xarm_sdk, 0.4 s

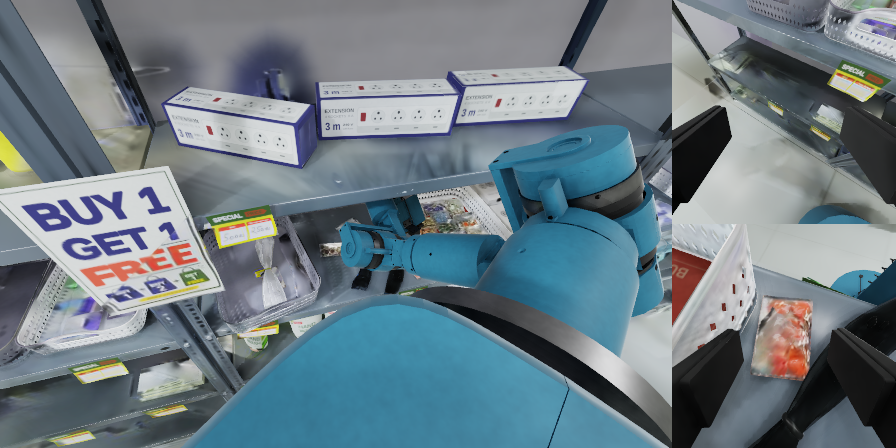R 263 -631 47, -61 12 -78, 21 98 -1, 55. L 487 300 117, 78 0 -62, 0 -100 0, 72. Base. Head -49 46. Camera 40 -44 772, 46 -52 -72, -75 -66 0
right.set_servo_cartesian([263.2, -630.9, 47.2, -179.3, -38.4, 167.6])
right.set_gripper_position(654)
left.set_servo_cartesian([486.7, 299.9, 117.2, -179.8, -51.5, -0.4])
left.set_gripper_position(850)
base.move(0.0, 0.0, 0.0)
head.move(-49.0, 45.7)

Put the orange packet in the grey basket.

right.set_servo_cartesian([258.1, -633.8, 46.4, -179.4, -38.5, 164.8])
right.set_gripper_position(657)
left.set_servo_cartesian([486.8, 300.0, 116.9, -180.0, -51.6, -0.2])
head.move(-48.8, 45.7)
